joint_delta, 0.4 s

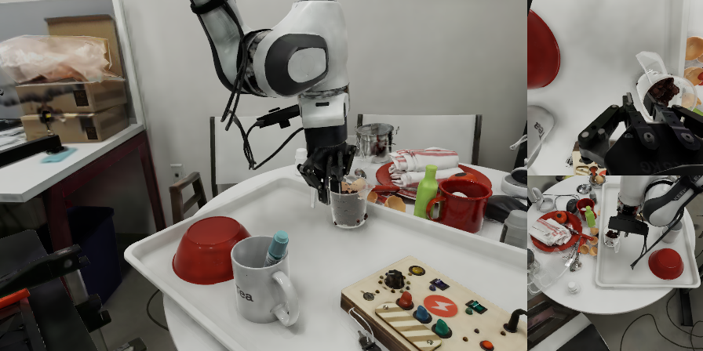R joints 13 48 -9 -105 12 158 92, 647 37 83, 10 -1 -100, 99 -9 10, 21. Camera 159 -364 396, 58 72 -39, 76 -65 -6

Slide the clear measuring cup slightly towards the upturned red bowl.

R506494492502509491502501
